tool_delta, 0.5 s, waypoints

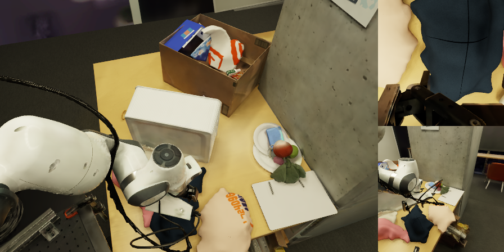R -44 872 348, 3 100 9, -98 1 21, 88. Camera 1044, 0 79 61, 100 0 0

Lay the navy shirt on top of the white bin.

R499499597498501497501
